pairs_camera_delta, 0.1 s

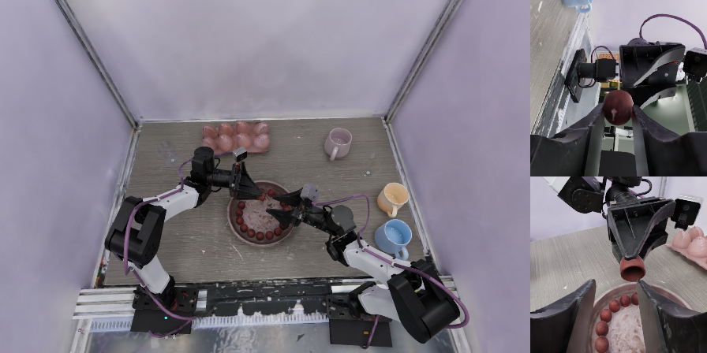R 26 82 839, -91 -40 7, 38 -79 48, 44. L -21 52 875, 99 12 2, 8 -46 -88, 29. Camera 1002, 0 -50 -86

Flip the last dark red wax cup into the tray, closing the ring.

R: position x=+37 y=+8 z=+17 rotation rx=-9.2 ry=+11.2 rz=+3.8 grip=+1 | L: position x=-24 y=+5 z=+24 rotation rx=+6.9 ry=-9.4 rz=+9.1 grip=-6
